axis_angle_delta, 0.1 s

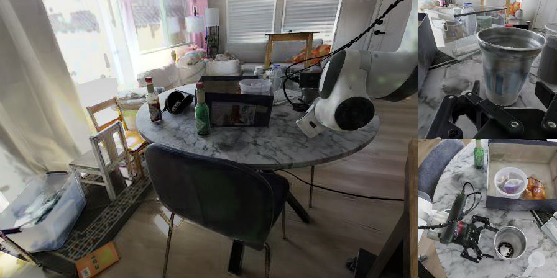R 440 -184 58, 42 -86 -29, -90 -45 0, 88. Camera 264 579 326, 59 -65 -48, -76 -65 -5

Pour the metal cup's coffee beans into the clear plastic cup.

position: 1.6 -2.6 -1.8; rotation: 0.68 0.26 -0.69 1.5
